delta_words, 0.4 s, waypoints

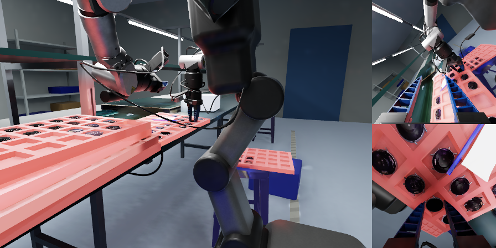R 38 219 1128, -2 100 3, -40 -4 91, 46. L -104 7 930, 37 -1 93, 69 67 -27, 60. Camera 245, 0 21 98, 100 0 0

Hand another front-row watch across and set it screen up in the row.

R left 5 up 18 near 8 tipaway 0 open 12 L right 0
